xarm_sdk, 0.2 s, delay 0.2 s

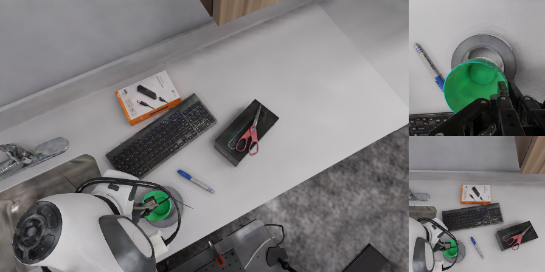R 381 2 142, 0 -14 -99, 0 99 -14, 4. Camera 302 -132 776, 28 -15 -95, -48 -88 0
arm.set_servo_cartesian([380.7, 1.9, 141.8, -171.9, 0.0, 179.9])
arm.set_gripper_position(37)

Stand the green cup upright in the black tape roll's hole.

arm.set_servo_cartesian([379.7, -0.8, 93.9, -171.9, 0.2, 179.9])
arm.set_gripper_position(1)
